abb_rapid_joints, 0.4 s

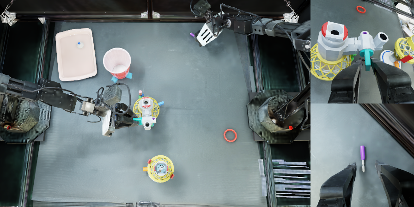R joints -55 11 33 20 17 -29, 338 -201 29, 33 37 -87, 73 -68 -1, 29. L joints -2 -2 53 15 -25 -36, -40 43 120, -15 -88 -44, -92 -5 40, 7. Camera -207 -15 934, 27 -1 -96, 0 -100 1
T_ROB_R: MoveAbsJ [-55.5,10.9,33.3,19.7,16.8,-28.6], vmax, fine, tool0;
T_ROB_R: g_MoveTo 29.0;
T_ROB_L: MoveAbsJ [-1.8,-2.3,53.1,15.1,-25.3,-35.9], vmax, fine, tool0;
T_ROB_L: g_MoveTo 7.2;

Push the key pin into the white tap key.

T_ROB_R: MoveAbsJ [-54.5,14.2,31.1,21.6,14.5,-30.2], vmax, fine, tool0;
T_ROB_R: g_MoveTo 28.2;
T_ROB_L: g_MoveTo 0.0;
